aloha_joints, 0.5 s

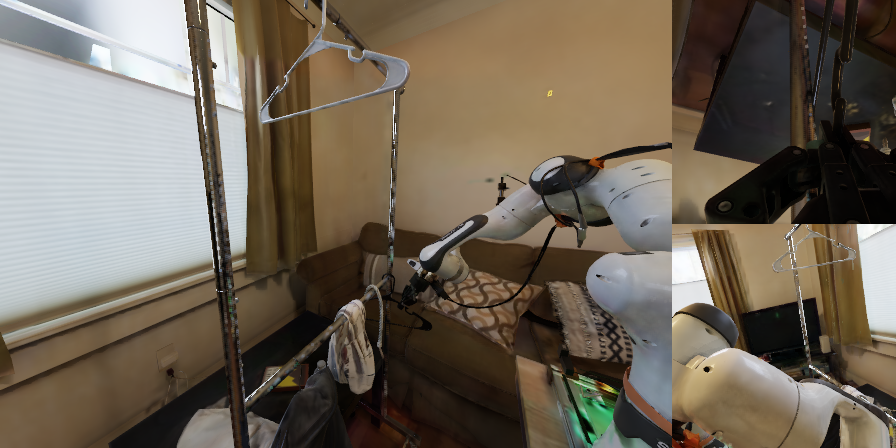R joints 98 -56 -138 -115 -8 166 -76, 541 -341 281, 46 24 -86, -45 89 0, 7. Camera 265 509 801, 59 -79 -18, -80 -59 0
[1.713, -0.970, -2.413, -2.010, -0.143, 2.902, -1.320, 0.07]

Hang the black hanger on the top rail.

[1.714, -0.970, -2.415, -2.007, -0.143, 2.901, -1.321, 0.00]
